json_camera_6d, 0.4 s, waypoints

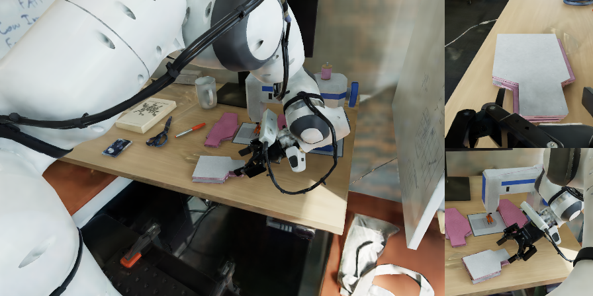R 48 49 887, -79 35 50, 20 -63 75, 88. Camera 610, -11 -79 -60
{"arm": {"position": [0.048, 0.049, 0.887], "rotation": [-0.578, -0.696, -0.426, 0.197, -0.625, 0.755], "gripper": 0.088}}

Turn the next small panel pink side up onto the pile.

{"arm": {"position": [0.049, 0.050, 0.885], "rotation": [-0.582, -0.701, -0.411, 0.196, -0.612, 0.766], "gripper": 0.088}}
